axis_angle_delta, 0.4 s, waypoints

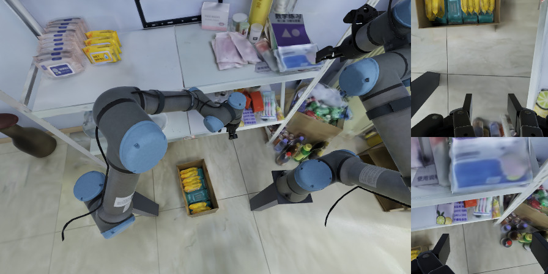R 378 -493 1180, 49 -1 -87, -1 -100 1, 87. L 297 -156 763, 1 0 -100, 98 18 1, 41. Camera -180 -3 1691, 45 -2 -89, -5 -100 0

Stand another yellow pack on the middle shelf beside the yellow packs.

right gripper: 8.7
left position: -1.0 1.0 -24.0; rotation: 0.01 0.10 -0.99 2.9; gripper: 4.0
